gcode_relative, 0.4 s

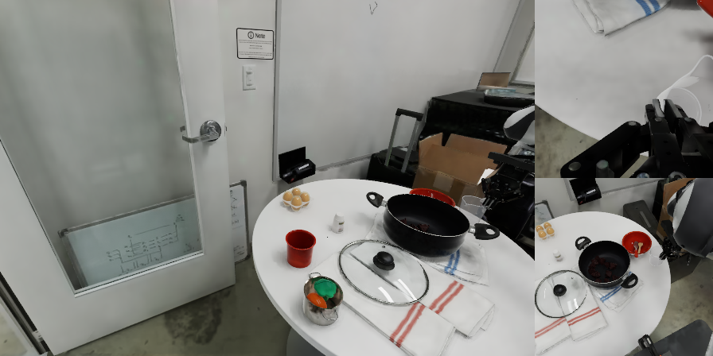R 509 -388 91, 7 47 -88, 99 -15 0, 4. Camera 328 713 595, 72 -51 -46, -57 -82 2

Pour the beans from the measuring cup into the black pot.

G91 G1 X-1.0 Y0.5 Z-0.2 A0.3 B0.3 C0.0 S29.7
